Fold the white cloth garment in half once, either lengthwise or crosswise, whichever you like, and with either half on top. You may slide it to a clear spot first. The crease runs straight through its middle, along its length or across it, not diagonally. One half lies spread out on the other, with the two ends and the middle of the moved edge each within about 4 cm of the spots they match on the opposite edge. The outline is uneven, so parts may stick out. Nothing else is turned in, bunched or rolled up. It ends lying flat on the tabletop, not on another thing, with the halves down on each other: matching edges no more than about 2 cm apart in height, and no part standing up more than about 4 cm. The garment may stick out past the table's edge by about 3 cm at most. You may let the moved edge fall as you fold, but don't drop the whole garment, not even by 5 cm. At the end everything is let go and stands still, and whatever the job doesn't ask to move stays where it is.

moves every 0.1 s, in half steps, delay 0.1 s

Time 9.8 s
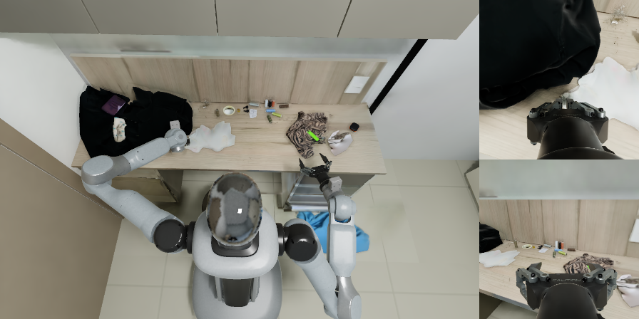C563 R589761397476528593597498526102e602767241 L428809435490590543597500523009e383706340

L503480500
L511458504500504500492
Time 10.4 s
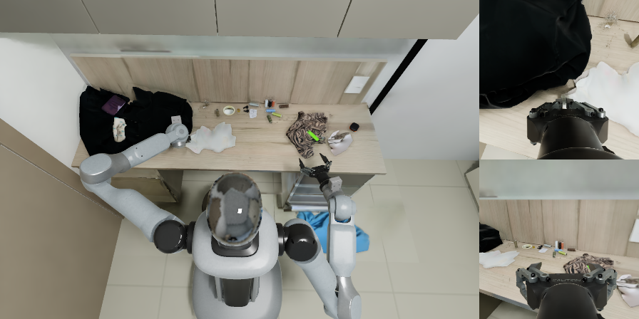C563 R589761397476528593597498526102e602767241 L433796435488591541598503521009e384701342

L563418523504506505492
L574426527503506503492
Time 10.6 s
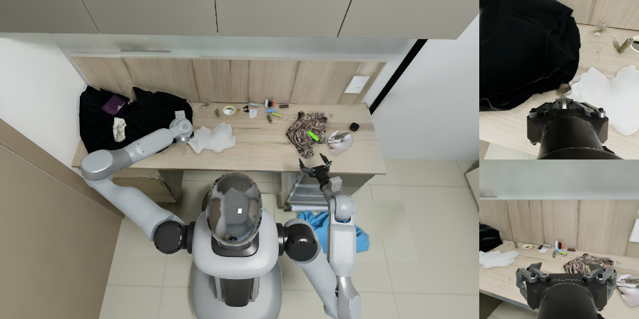C563 R589761397476528593597498526102e602767241 L439789437487590541598505519009e387698345

L578432529503504503492
L581442532504504505492
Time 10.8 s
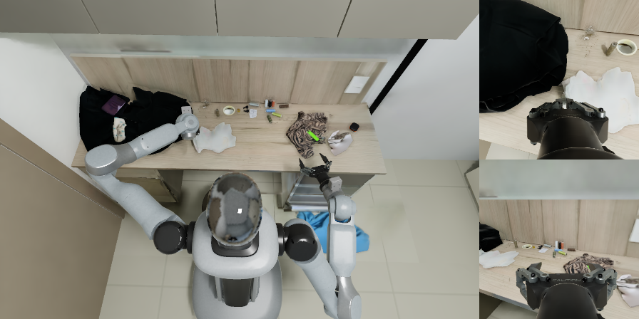C563 R589761397476528593597498526102e602767241 L447783438486591540598507518009e392695350

L584452532504504505492
L588466531504504505492
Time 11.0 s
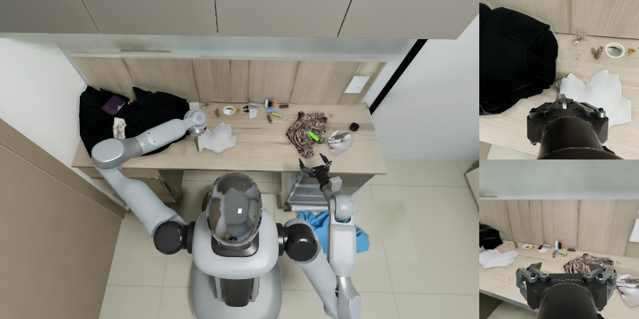C563 R589761397476528593597498526102e602767241 L455780440485590541598509516009e398693355

L591472534503504503492
L589486533503504503492
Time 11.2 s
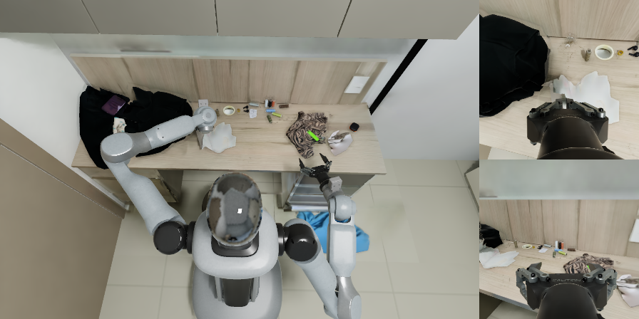C563 R589761397476528593597498526102e602767241 L465778443484590541598511514009e405692361

L588496534503502503492
L587512530501502504492
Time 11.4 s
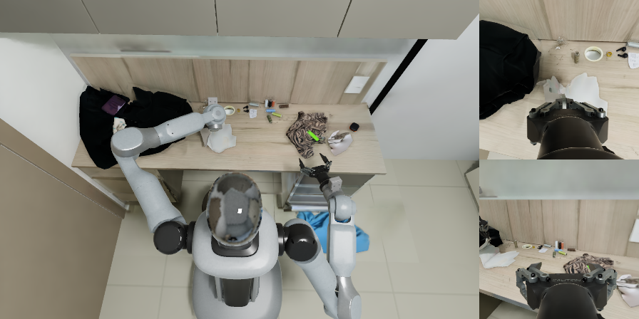C563 R589761397476528593597498526102e602767241 L473779445483590541598512513009e413692366

L587518530501504504492e578528544
L580532527501504504492e573540538
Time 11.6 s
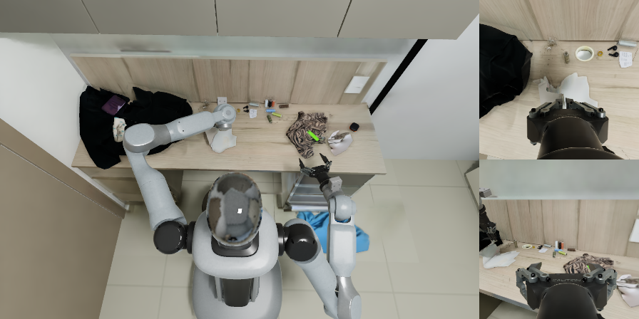C563 R589761397476528593597498526102e602767241 L482781447482589541598515511009e421694370

L577540527
L564548525503502503492
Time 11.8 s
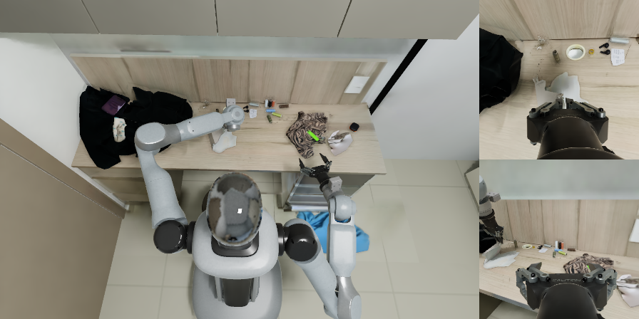C563 R589761397476528593597498526102e602767241 L490787449481589541598516510009e429698374

L556552524503502503492
L538554518501502504492
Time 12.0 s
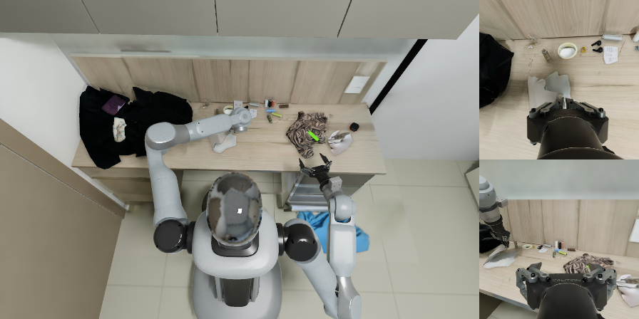C563 R589761397476528593597498526102e602767241 L496793451480589541598518509009e436702376

L530550517e535552510
L517540514501502502492e518550506
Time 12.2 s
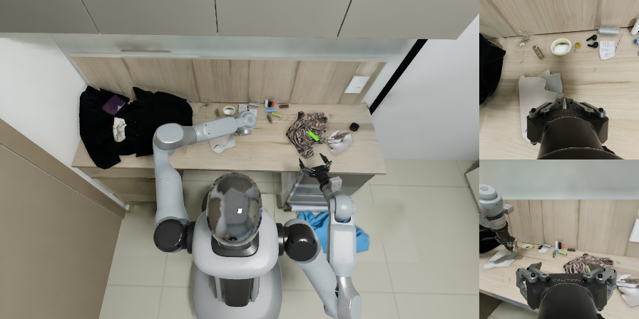C563 R589761397476528593597498526102e602767241 L499799452479588542598519508009e440707378

L515534509
L510516512
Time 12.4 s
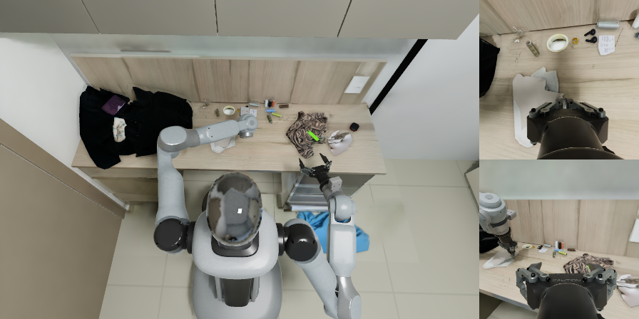C563 R589761397476528593597498526102e602767241 L500803452479589541598520507009e441711378

L508512509
L504504507
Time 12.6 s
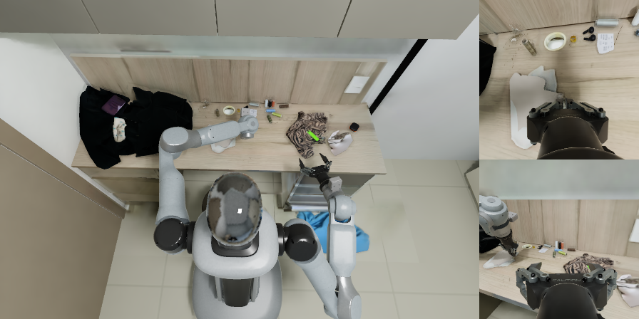C563 R589761397476528593597498526102e602767241 L500805452479589541598520507009e442712378

L504496507
L505492509
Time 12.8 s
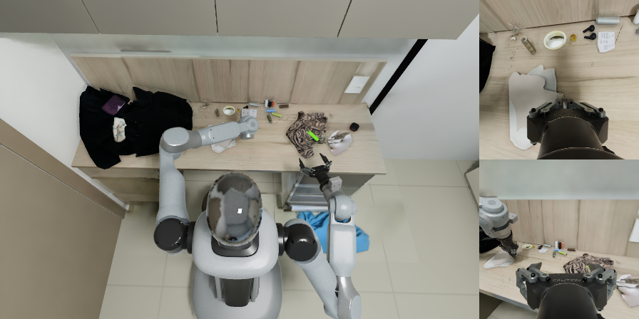C563 R589761397476528593597498526102e602767241 L500806452479589541598520507009e442713378

L505492509
L504492507
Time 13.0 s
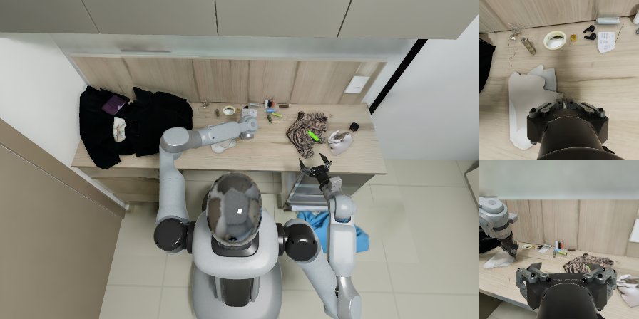C563 R589761397476528593597498526102e602767241 L501806452479589541598520507009e442713378

L504492507
L502492506
L502492506
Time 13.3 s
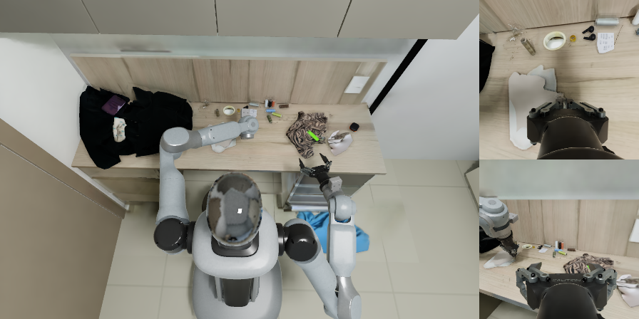C563 R589761397476528593597498526102e602767241 L501806452479589542598520507009e442712378

L501494504
hold
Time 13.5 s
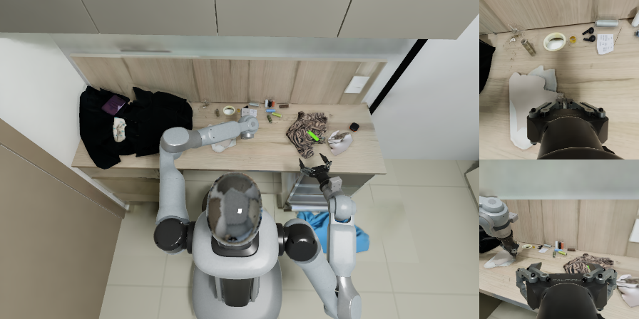C563 R589761397476528593597498526102e602767241 L501805453479588542598519507009e442712378

hold
hold
L500498500501500502540
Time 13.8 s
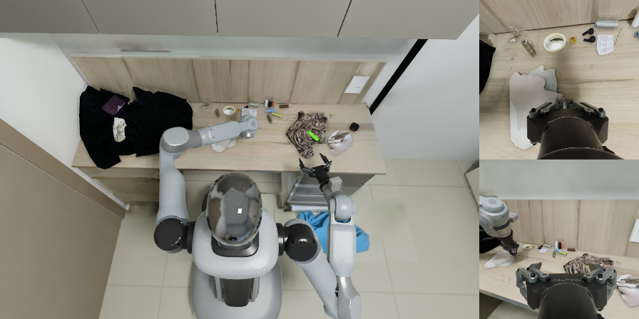C563 R589761397476528593597498526102e602767241 L501805453480588542598519507009e442712378

L502496499501500502540
L504486492500502500536
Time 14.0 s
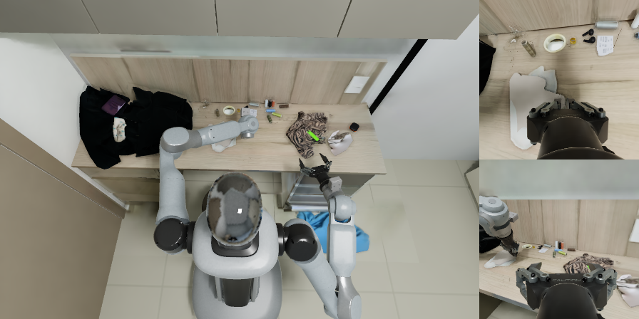C563 R589761397476528593597498526102e602767241 L501804453479588542598519507034e442712378

L506478485502502499516
L515456474503502497500
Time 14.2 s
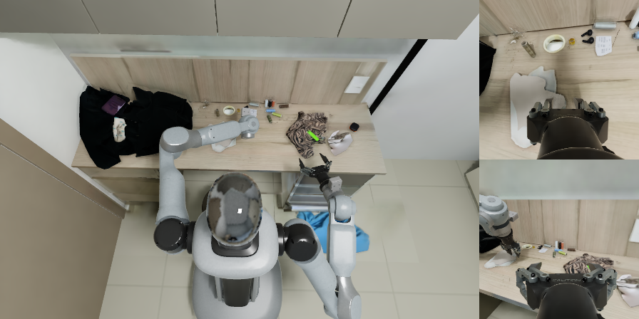C563 R589761397476528593597498526102e602767241 L502802452480588543598519507049e442711378

L525442461503504497500
L538432455505506496500e485474497
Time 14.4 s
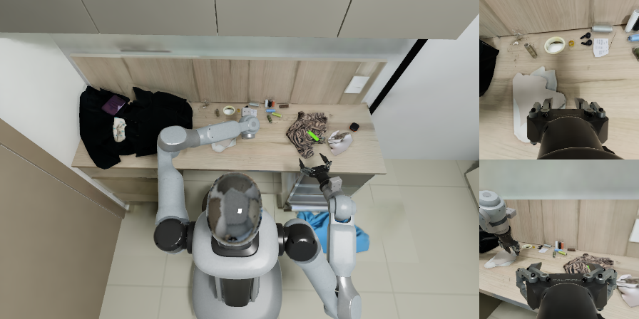C563 R589761397476528593597498526102e602767241 L504796449481588544598518506049e440708378

L545434450506504495500e490474498
L540452457503504495500
